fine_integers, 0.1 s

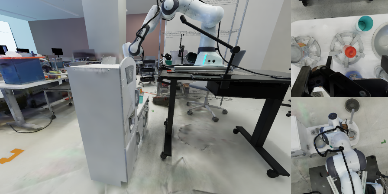R 608 47 201, -21 1 -98, 2 100 0, 88. Camera 226 1101 442, 23 -91 -34, -97 -25 1
60833,4662,20111,-244,-29334,-98,8768

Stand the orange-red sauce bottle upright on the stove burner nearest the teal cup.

60978,4725,19865,-248,-29330,-87,8761
